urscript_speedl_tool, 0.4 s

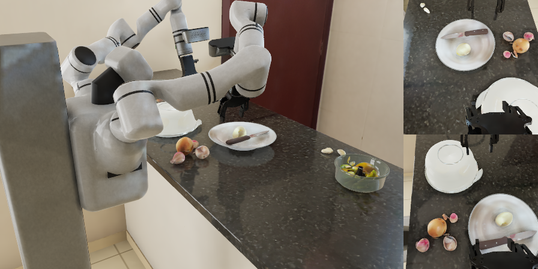R 93 400 1083, -9 94 32, 90 -6 43, 61. L -28 400 1301, 21 94 -25, -86 6 -51, 61. Camera 523, 0 40 92, 100 0 0

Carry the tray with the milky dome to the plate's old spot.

speedl(in_tool([0.106, -0.088, 0.034, 0.04, -0.09, 0.01]), a=5) # right
rq_move(2) # right
speedl(in_tool([-0.119, 0.074, -0.037, -0.06, -0.10, 0.03]), a=5) # left
rq_move(0) # left
